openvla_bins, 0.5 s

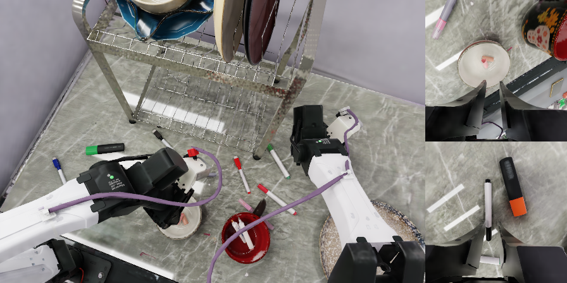R 281 22 768, 55 -10 83, 60 74 -31, 27. L -90 168 639, 41 34 85, 66 53 -53, 28. Camera 760, 0 -34 -94

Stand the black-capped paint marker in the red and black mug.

131 129 138 128 128 129 79 128 128 128 128 128 128 81
